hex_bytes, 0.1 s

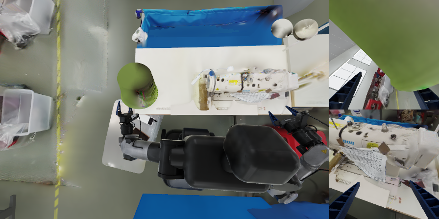R 646 876 45, -24 59 77, 95 -1 31, 101. L -349 1006 109, -8 -6 99, 45 89 9, 90. Camera 1113, -5 100 6, 100 5 0

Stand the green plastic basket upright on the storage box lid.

8008008008008008000008517B082489A8127D438C
